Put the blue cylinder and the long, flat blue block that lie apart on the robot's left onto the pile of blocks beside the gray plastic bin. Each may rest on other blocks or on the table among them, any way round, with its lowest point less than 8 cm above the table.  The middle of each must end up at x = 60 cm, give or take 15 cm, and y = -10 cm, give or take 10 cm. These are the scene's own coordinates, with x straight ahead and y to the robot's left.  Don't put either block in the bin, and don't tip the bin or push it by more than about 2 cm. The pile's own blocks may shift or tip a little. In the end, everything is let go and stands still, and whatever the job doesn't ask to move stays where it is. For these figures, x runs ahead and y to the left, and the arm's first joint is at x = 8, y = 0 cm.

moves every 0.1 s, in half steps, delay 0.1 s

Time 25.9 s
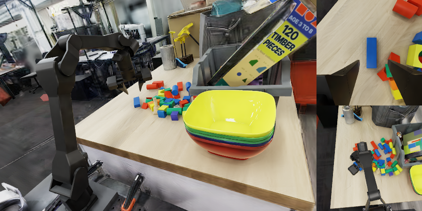C528 R456572430493593537599501517054

R498518509
R497516508
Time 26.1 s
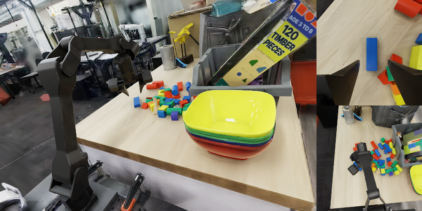C528 R456574431492593537599501517054

R498518506
R500520507
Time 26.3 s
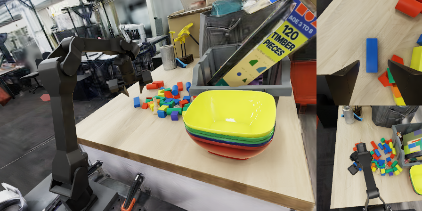C528 R456576432493593537599501517054

R498520506
R498518506
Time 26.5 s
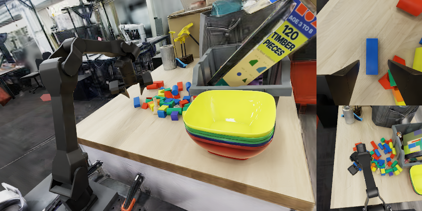C528 R456578433493593537599501517054

R498516506
R500514507500502500500
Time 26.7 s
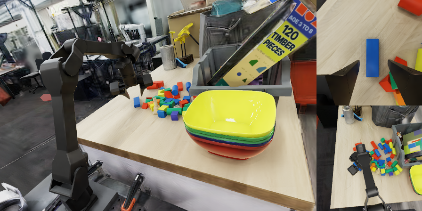C528 R455579433493593537599501517054

R499512504
R500508503
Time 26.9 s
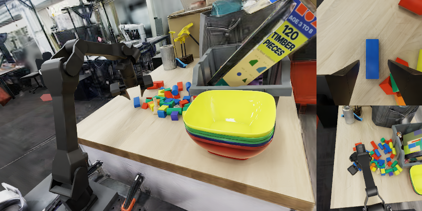C528 R455580434493593537599501516054

R499508502
R498510503
